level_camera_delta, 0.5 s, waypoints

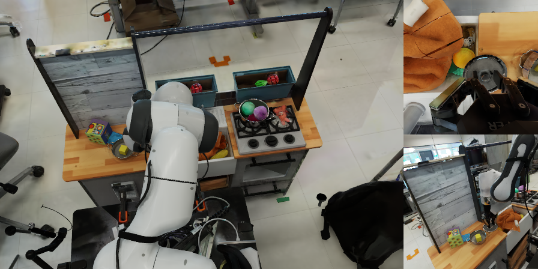R -214 1247 751, -1 100 5, -99 -1 -14, 39. Camera 1271, 0 84 54, 100 0 0

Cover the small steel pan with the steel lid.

R497507508502501499461
